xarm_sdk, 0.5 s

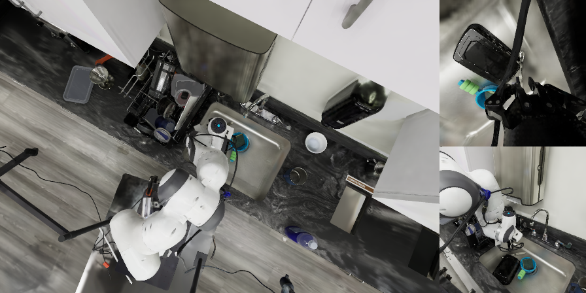R 579 -104 115, 14 12 -98, 73 66 18, 30. Camera 304 -224 1346, 16 5 -99, 31 -95 0
arm.set_servo_cartesian([579.2, -103.8, 115.4, 169.4, 0.2, 132.1])
arm.set_gripper_position(287)

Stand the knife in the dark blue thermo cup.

arm.set_servo_cartesian([616.2, -108.8, 52.1, 175.6, -8.5, 131.8])
arm.set_gripper_position(288)
